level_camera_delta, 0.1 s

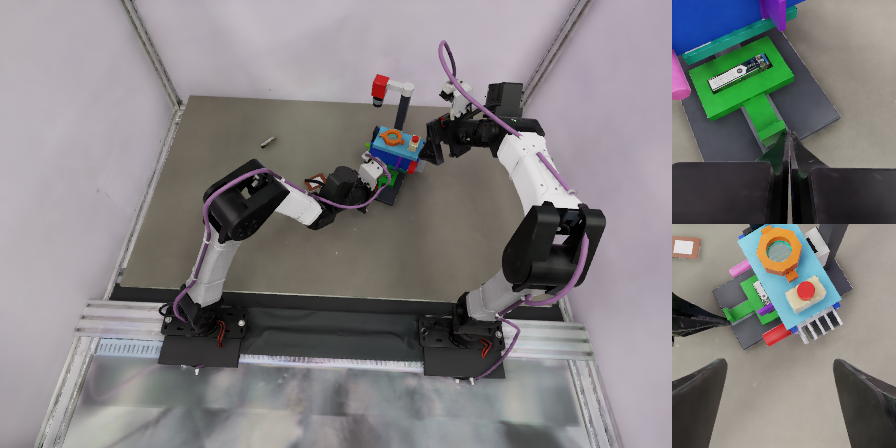R 255 655 588, -52 61 60, 79 7 61, 86. L 125 829 566, 73 35 59, 63 -1 -78, 0. Camera 869, 1 87 49, 100 -2 0

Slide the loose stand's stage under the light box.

R500500500500500500501 L505497524501501502500
